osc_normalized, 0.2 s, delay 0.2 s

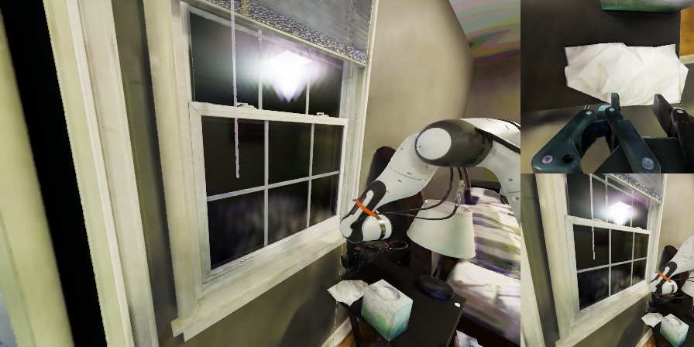R 437 -300 102, 0 0 -100, 35 94 0, 44. Camera 217 514 706, 70 -69 -20, -70 -71 0

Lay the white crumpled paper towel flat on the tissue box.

[0.005, 0.001, -0.088, 0.000, 0.000, 0.000, -0.01]
